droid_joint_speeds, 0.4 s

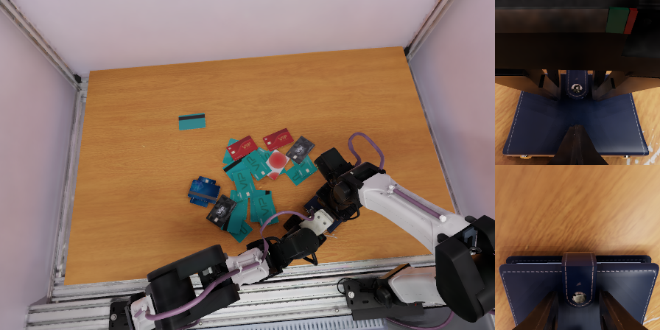R joints 24 91 50 -49 0 77, 229 -201 28, 0 0 -100, -80 -60 0, 29. L joints -72 120 53 36 -17 -10, 201 -164 27, 52 -69 -50, -80 -60 1, 0. Camera 68 32 864, 34 -1 -94, -9 -100 -2

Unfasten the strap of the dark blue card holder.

[-0.27, 0.09, 0.11, -0.14, -0.38, -0.30, 0.88, 0.00, 0.00, -0.02, 0.01, -0.01, 0.00, 1.00]
